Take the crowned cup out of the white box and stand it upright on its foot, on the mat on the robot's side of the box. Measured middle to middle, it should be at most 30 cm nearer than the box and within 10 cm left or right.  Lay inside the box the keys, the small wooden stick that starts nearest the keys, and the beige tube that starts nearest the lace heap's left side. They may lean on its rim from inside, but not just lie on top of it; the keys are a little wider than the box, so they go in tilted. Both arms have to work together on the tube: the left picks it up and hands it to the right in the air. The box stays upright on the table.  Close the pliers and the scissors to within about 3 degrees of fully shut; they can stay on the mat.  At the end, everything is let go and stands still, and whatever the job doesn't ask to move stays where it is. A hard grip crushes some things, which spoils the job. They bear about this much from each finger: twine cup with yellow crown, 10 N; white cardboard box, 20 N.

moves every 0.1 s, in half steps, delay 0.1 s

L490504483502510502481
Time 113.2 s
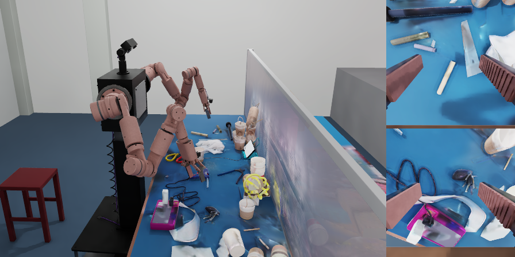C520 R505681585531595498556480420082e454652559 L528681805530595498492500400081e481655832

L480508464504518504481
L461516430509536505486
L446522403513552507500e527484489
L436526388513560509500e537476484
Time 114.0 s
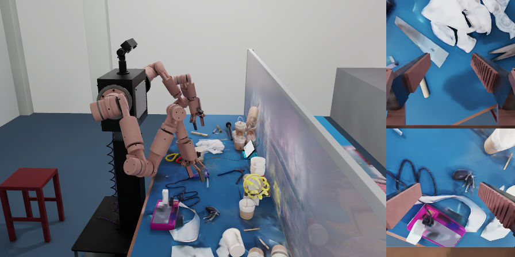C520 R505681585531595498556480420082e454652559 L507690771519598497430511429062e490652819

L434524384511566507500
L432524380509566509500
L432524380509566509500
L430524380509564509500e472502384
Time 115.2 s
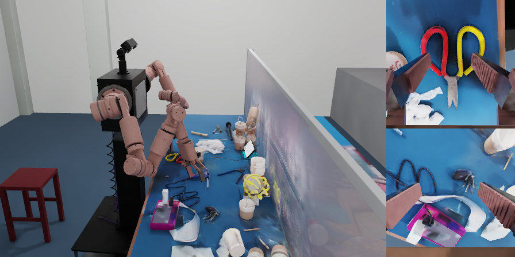C520 R505681585531595498556480420082e454652559 L475703713501600500407501536062e483647770

L496498498
L496498498
L496498498
L494514497
L489528493500502500500
L490534497e468530499
L494536499e462536502
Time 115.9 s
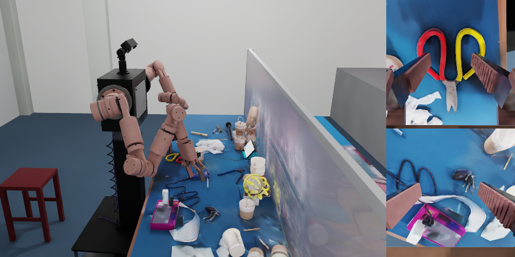C520 R505681585531595498556480420082e454652559 L473707712501600500407501537062e482649770

L492534499
L496530500
L498516500500500500460
L498504500500500500460e484512498
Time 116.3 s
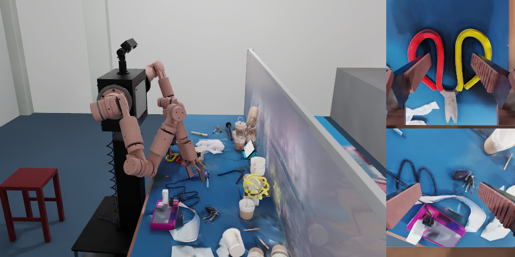C520 R505681585531595498556480420082e454652559 L473713712501600500407501537057e477654771

L500500500500500500467e485510495
L496500498500500502486
hold
hold
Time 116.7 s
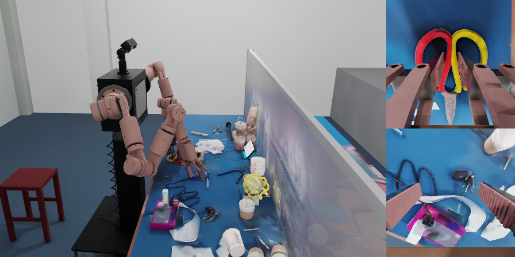C520 R505681585531595498556480420082e454652559 L473713712501600500407501537021e475655771

hold
L500500500500500500507
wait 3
R509504513504496500500 L500500500500500500514
R517508528508494499500 L500500500500500500513
R536514559514492499500 L500482500500500500509
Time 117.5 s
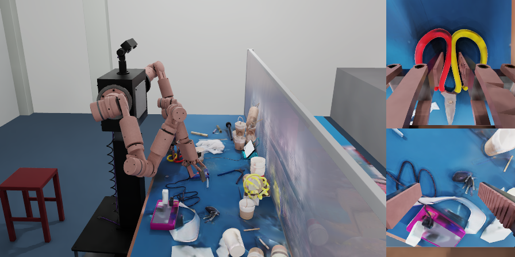C520 R506682587531595500558481421082e454652559 L473713712501600501407501537028e475655770

R553522583518492498500e512504523 L500464502e482502484
R560526600522492500500e515506533 L507444511500508502505e490494483
R565528604522492500500 L508434521501516506505
R567528608522492498500 L530450555505540510500
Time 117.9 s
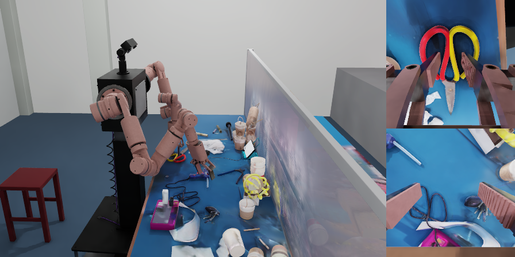C520 R518687604532594515562491422082e456654566 L473705714499600502409499541035e475654769

R565528608522492498500 L543472584510562515500
R565528608518492500500 L557482607512572519500
R567528608514492501500 L562484618512576521500
R569528608510492499500 L565488624508570521500
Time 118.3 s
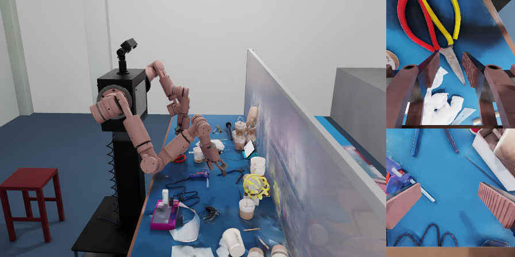C520 R533693627532590529566501425082e461656580 L482699733489599512440484579036e486649778

R567528608506492499500 L563492622506564523500e566462596
R567526608502492500500 L561498625505556526500e559458603
R567524608498492500500 L563500626501550526500
R563522602494492501500 L561502627499546528500
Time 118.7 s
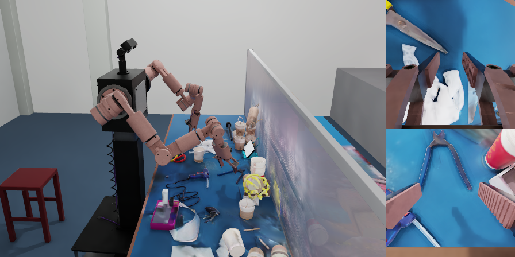C520 R550701652530589534571503429082e470650599 L496697763477594524494474596036e499641799

R560520596492494501500 L561502625501546528500
R541512568494496501500 L561502625499544528500
R523506544 L559502625497542528500e519454564
R510504519 L560508615489534527500
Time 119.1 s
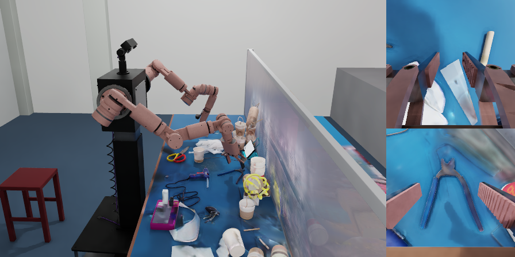C520 R558704666529591531573500432082e476640613 L507698786468589531530478593036e503635813

R503500506 L561514606481528528500
L544514574480514520500
L529510545483504512500
L514504521490502505500
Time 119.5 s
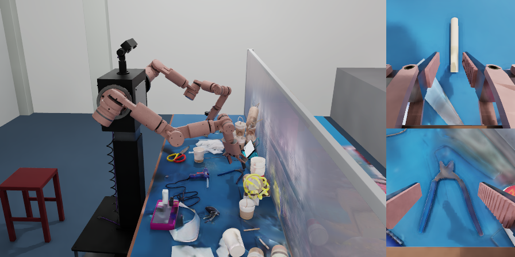C520 R559704667529591531573500432082e477638614 L518701806457586525549499587036e505627823

L503500506
hold
hold
hold
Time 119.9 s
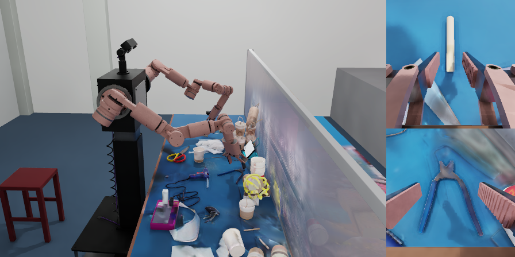C520 R559704667529591531573500432082e477637615 L519701807457587525549500587036e505627824

hold
R503512512500496500500
R508526521498494500500
R508532519
R508534515500498502500
R505534510
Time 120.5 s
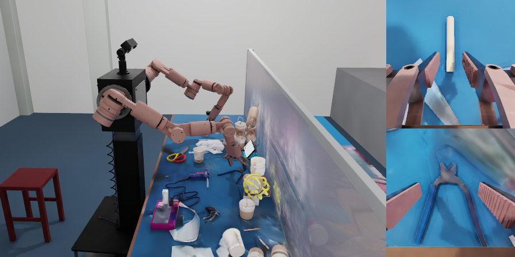C520 R561710670528591531575500434082e478634618 L519701807457587524549500587036e505627824

R503528508
R500514504500500500472
R498502502500500500472
R500500500500500500480
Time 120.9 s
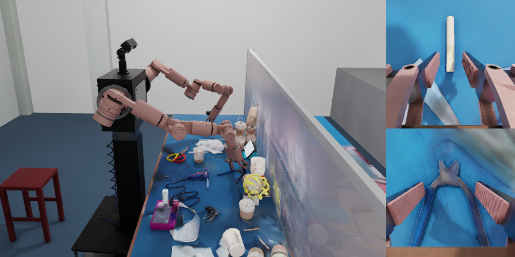C520 R562714671528591531575500434067e479630620 L519701807457587524549500587036e505627824

R500502500500500500495
R500500500500500500494
R500500500500500500494
R500500500500500500505
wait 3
R500500500500500500514
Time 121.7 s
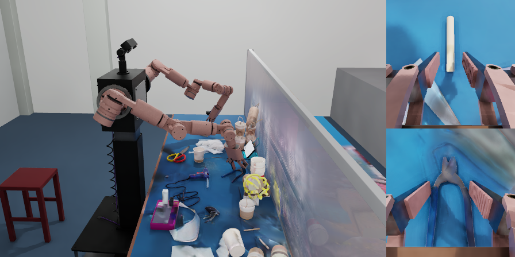C520 R562713672528591532575500434059e479630620 L519701807457587524549500587036e505627824

R500500500500500500512
R500500500500500500509
hold
hold
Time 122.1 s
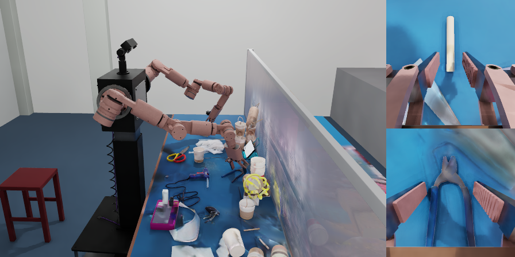C520 R562714672528591532575500434070e479630620 L519701807457587524549500587036e505627824

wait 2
R500482498
R498462496
R493440489505514506509
R486428481507528511509
R481442468512552521507
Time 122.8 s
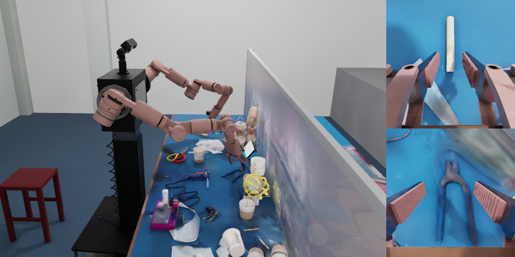C520 R559702670526591531568506427077e479633617 L519701807457587524549500587036e505627824

R476460458517574530500
R474464422515584531500
R475456392513590531500
R482458377513594529500
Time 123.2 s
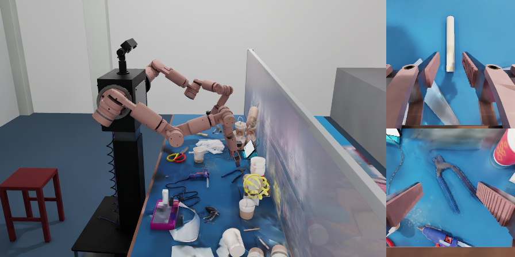C520 R553693655522594527508526404078e478637612 L519701807457587524549500587036e505627824

R489458374513594525500
R504466375514596521500
R518472380514598515500
R533482390513594509500
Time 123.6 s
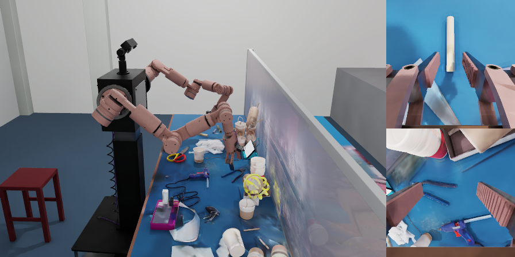C520 R553686632524595521445531422078e479639606 L519701807457587524549500587036e505627824

R544486399515590505500
R533492428510564501500
R522496456506538499500
R510498479502518500500
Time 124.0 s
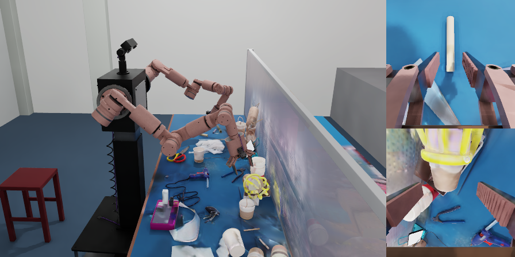C520 R560684613531594513412533467078e480638603 L519701807457587524549500587036e505627824

R501498494
hold
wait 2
R510514501500500502495
R520528502500502502495
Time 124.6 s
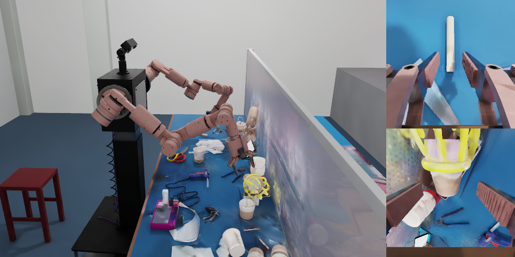C520 R561684611531594512410533472078e480638603 L519701807457587524549500587036e505627824

R524540504500502500495
R524548504
R519548504
R515544507
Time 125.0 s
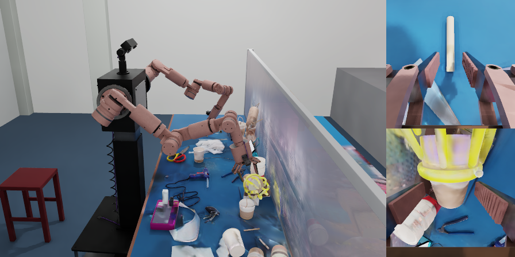C520 R566693611531594511410533473074e480637604 L519701807457587524549500587036e505627824

R511538507
R509534505
R504518502500500502495
R500504500500500502495
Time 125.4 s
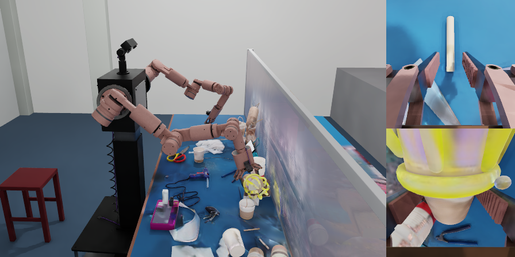C520 R568701612530595511409532473073e480637604 L519701807457587524549500587036e505627824

R502498500500500500494
R500500500500500500494
R500500500500500500495
hold
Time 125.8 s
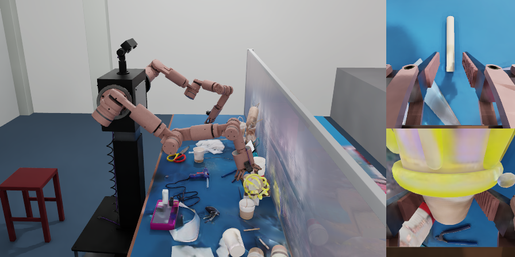C520 R568701613530595512409532473066e481636604 L519701807457587524549500587036e505627824

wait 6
R498482500
R498462500
R493442507495496494500
R483432514489492491500
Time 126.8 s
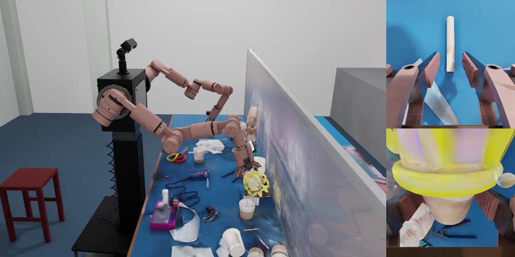C520 R568695613530595511410532472066e480637605 L519701807457587524549500587036e505627824

R463460530474482481500
R440494546461474472500
R413520559450468467500
R400524560444462461500
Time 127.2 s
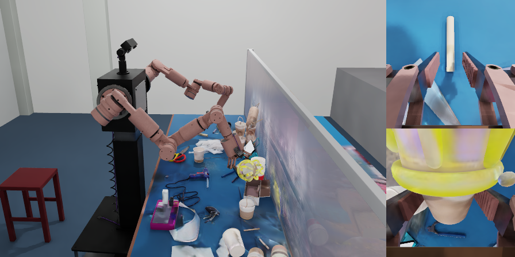C520 R559688619546589495421538451066e469650608 L519701807457587524549500587036e505627824

R383522552442460460500
R375516539442462460500
R376514525446462459500
R375516519446460459500
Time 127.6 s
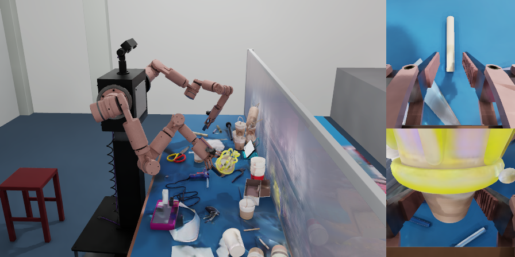C520 R535691629574564477451528418065e442670602 L519701807457587524549500587036e505627824

R390526505450460459500
R405534495456460460500
R433540489467472471500
R455544492478480482500
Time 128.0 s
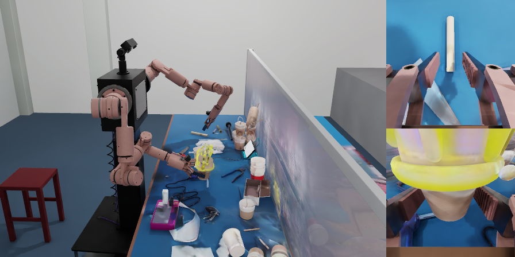C520 R515695629594530484482507402065e418674582 L519701807457587524549500587036e505627824

R475540494489490491500
R485538495494496497500
R496530500
R498528500
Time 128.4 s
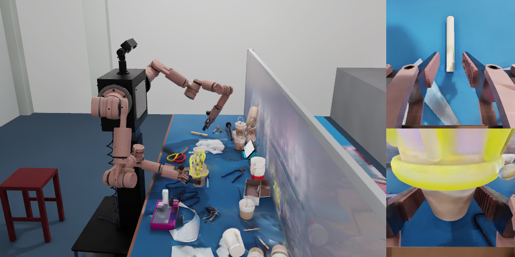C520 R510703628597522489489500401065e413672576 L519701807457587524549500587036e505627824

R500516500
R500506500
hold
hold
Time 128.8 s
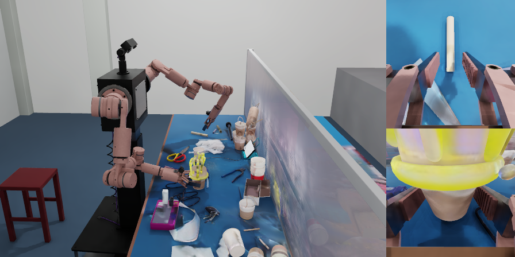C520 R510706628597522489489500401065e413672576 L519701807457587524549500587036e505627824

hold
R500500500500500500517
R500500500500500500517
R500500500500498500513
hold
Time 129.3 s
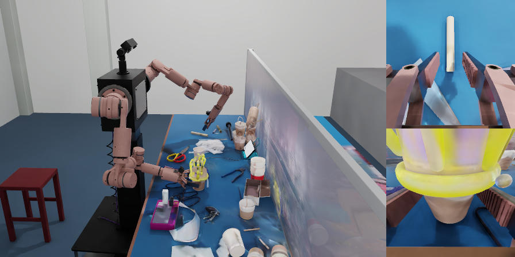C520 R510706628597522490489500401080e413672576 L519701807457587524549500587036e505627824

hold
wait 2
R482496502
R466492503
R431484509
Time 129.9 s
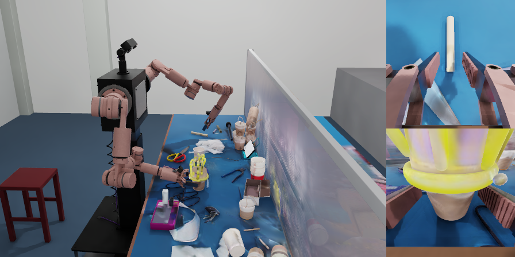C520 R507705629597522490490500401081e409672576 L519701807457587524549500587036e505627824

R401476512
R405474497502502502460
R422472482502502504460
R446460447507504507463
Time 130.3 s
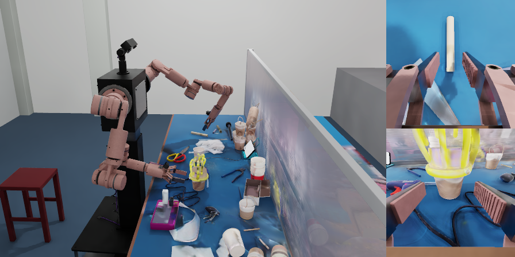C520 R490700629597522489489501401063e401670574 L519701807457587524549500587036e505627824

R464450417509508509482
R473444396509510511500
R477440388511508513500
R494446380509504513500
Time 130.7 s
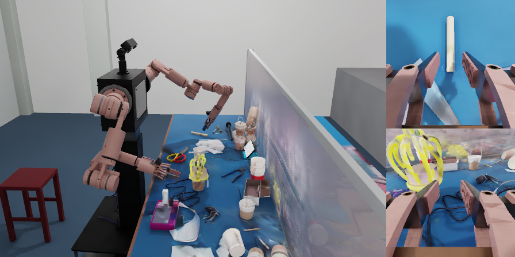C520 R482688611594530485482507402035e400662560 L519701807457587524549500587036e505627824

R508456377506500516500
R534466378502494516500e832354426
R564466373498486516500e802266444
R587466351491482515500e655166420
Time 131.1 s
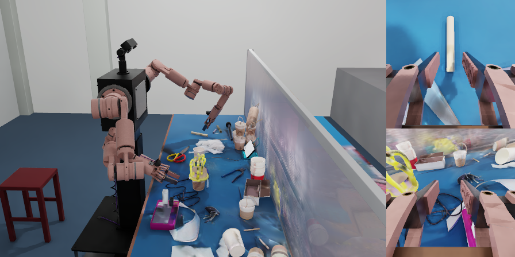C520 R483684592590543491483513402035e428641541 L519701807457587524549500587036e505627824

R599468329487484515500e473126410
R599482323488492519500e302192427
R600490333494494523500e233316459
R605502349497492528500e293396485
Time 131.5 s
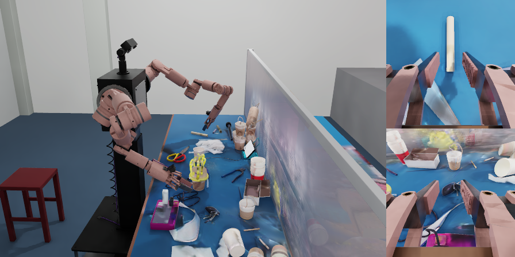C520 R498684570584554500497504400035e434592528 L519701807457587524549500587036e505627824

R598480394506494518500e359448498
R591472425511494513500e434472505
R587468447507494505500e499482506
R551500463501498512500
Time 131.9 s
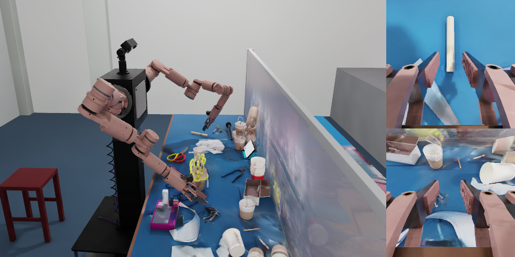C520 R514684551575566503503502400035e414580527 L519701807457587524549500587036e505627824

R531518473498500516500
R540516482499496512500
R546516473495498511500
R541524468494498517500
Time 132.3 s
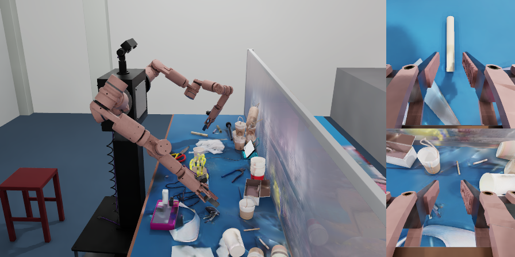C520 R525685547570571505507500400035e424579528 L519701807457587524549500587036e505627824

R533516491501494514500e507550487
R570528499502492522500e533608485
R565518504502496516500
R583516504496494517500
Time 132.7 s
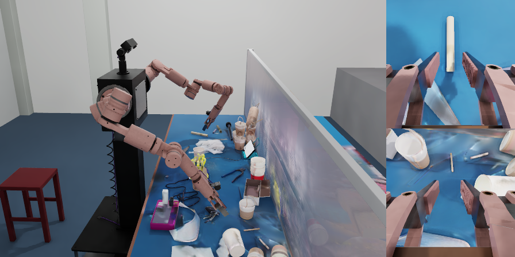C520 R534691543559581505511499401035e431592527 L519701807457587524549500587036e505627824

R554522495496494519500
R576522516500494518500e589620543
R591544505491492531500e645632598
R579536522498496524500
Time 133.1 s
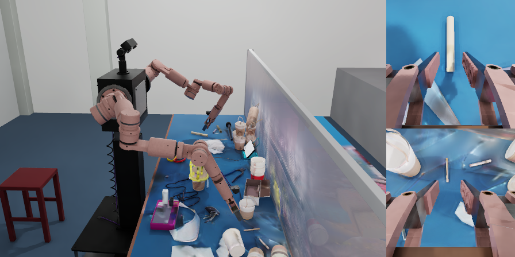C520 R547698540543590502515495401035e446611533 L519701807457587524549500587036e505627824

R555516529501496514500
R527506509
R511498509
hold
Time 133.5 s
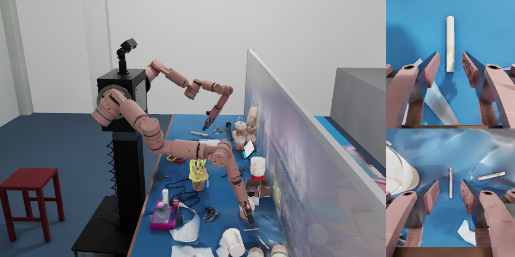C520 R557702544534594503519496402035e464621548 L519701807457587524549500587036e505627824

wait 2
R500516498500502498500
R500530496
R497538494498502500500
R500538496
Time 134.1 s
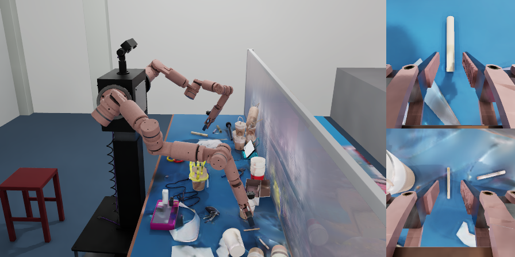C520 R557705543535594502517496402035e464622548 L519701807457587524549500587036e505627824

R500536500
R498532502
R498516502500500502466
R500504500500500502466
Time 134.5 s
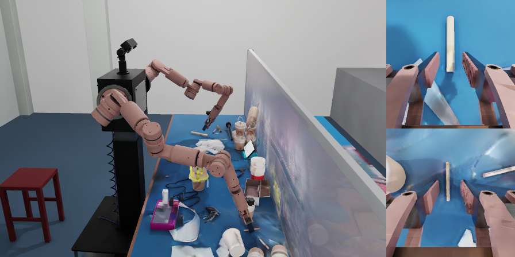C520 R557712543535594501517495401029e464625550 L519701807457587524549500587036e505627824

R502500502500500500478
R504496502
hold
hold
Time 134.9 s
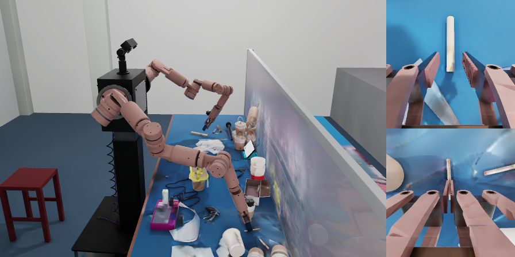C520 R556713543534594501517495402003e464625550 L519701807457587524549500587036e505627824

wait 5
R500482500
R500462500
R506430501502494498498
R511408507502490498498
R522390524504474498498
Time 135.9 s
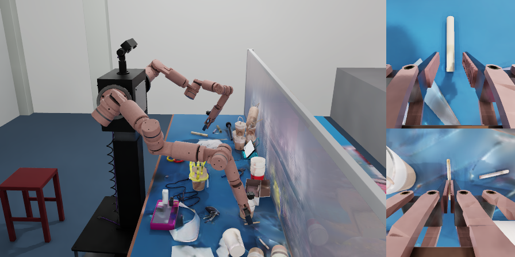C520 R557702544534594503519496402003e465620549 L519701807457587524549500587036e505627824

R534380541506460495498
R537398573503454494498
R532420599497450492498
R528446620491448493498
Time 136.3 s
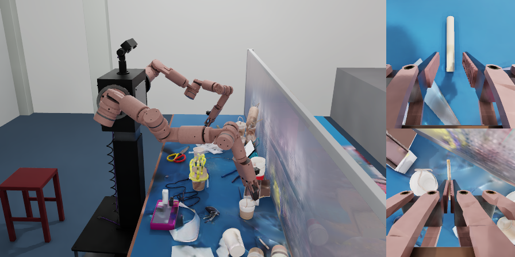C520 R564679558534593517552496415003e472611555 L519701807457587524549500587036e505627824

R525462632489448491498
R520488639491448491498e529518549
R516508637491448491498e530524557
R512538636493450491498
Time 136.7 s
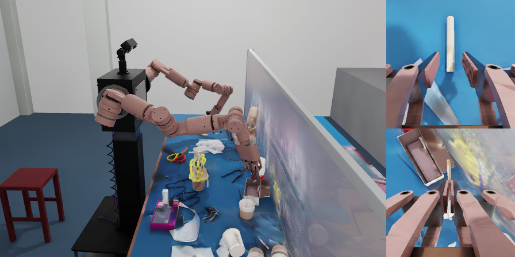C520 R568674583533592522577487438003e478611563 L519701807457587524549500587036e505627824

R509560628493454493498
R503574614493460495498
R503576606495462494498
R499556574498474496498
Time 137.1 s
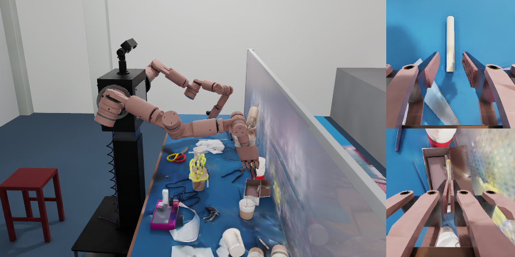C520 R570687608530591527592479468003e482617575 L519701807457587524549500587036e505627824

R499534550498484498498
R500516522498492498498
R499506506
hold
